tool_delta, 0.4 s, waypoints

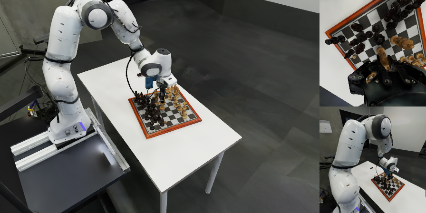R 18 900 1001, 0 100 0, 10 0 100, 27. Camera 1013, 0 69 72, 100 0 0

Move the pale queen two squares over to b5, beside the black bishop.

R502498494501500500473
